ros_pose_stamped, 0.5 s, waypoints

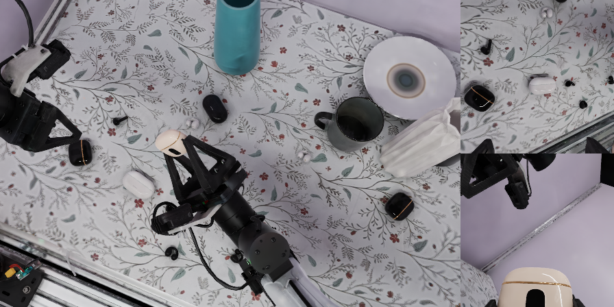R 306 111 214, 41 82 39, 31 -53 79, 54. L 272 297 215, 20 -41 -89, -20 -91 37, 69. Camera 185 -14 757, 25 10 -96, 37 -93 0
right_pose: {position: {x: 0.3057, y: 0.1109, z: 0.2138}, orientation: {x: -0.265, y: -0.483, z: -0.834, w: 0.031}}
right_gripper: {position: 0.0538}
left_pose: {position: {x: 0.2721, y: 0.2974, z: 0.2146}, orientation: {x: 0.969, y: -0.077, z: 0.121, w: 0.201}}
left_gripper: {position: 0.0689}

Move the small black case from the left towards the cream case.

right_pose: {position: {x: 0.3336, y: -0.0231, z: 0.1413}, orientation: {x: -0.546, y: -0.381, z: -0.740, w: 0.094}}
right_gripper: {position: 0.0495}
left_pose: {position: {x: 0.2636, y: 0.3424, z: 0.1092}, orientation: {x: 0.896, y: -0.365, z: 0.204, w: 0.148}}
left_gripper: {position: 0.0702}
